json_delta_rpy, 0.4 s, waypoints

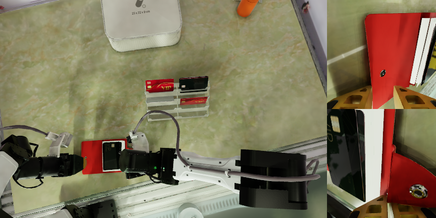R 121 138 12, 3 57 -82, -5 -82 -57, 0. L 164 285 18, -11 -62 -78, -13 -77 63, 21. Camera 144 17 808, 16 -4 -99, -23 -97 0

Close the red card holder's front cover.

{"right": {"position": {"x": -1.5, "y": -3.3, "z": -3.9}, "rotation": {"roll": -0.9, "pitch": 0.4, "yaw": 0.1}}, "left": {"position": {"x": -5.8, "y": -6.5, "z": 15.3}, "rotation": {"roll": -12.7, "pitch": 2.7, "yaw": -0.8}, "grip": 0.24}}
